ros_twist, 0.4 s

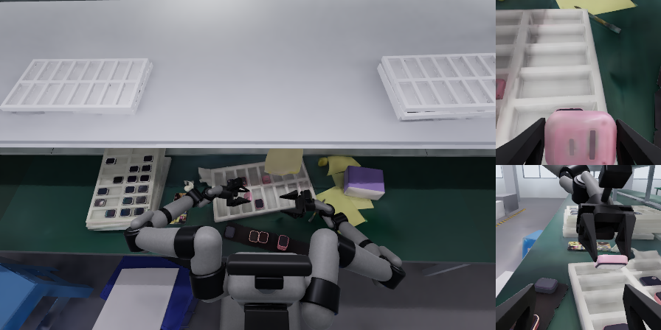R 338 -88 173, 0 100 7, 100 0 1, 62. L 391 65 134, 6 -88 -47, -100 -9 5, 49. Camera -109 26 1220, 52 3 -85, 2 -100 -3

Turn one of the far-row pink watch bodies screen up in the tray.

right_twist: {linear: {x: 0.000, y: 0.058, z: -0.021}, angular: {x: 0.06, y: 0.00, z: 0.00}}
right_gripper: {position: 0.064}
left_twist: {linear: {x: -0.102, y: -0.096, z: 0.067}, angular: {x: -1.08, y: -0.15, z: -0.14}}
left_gripper: {position: 0.006}
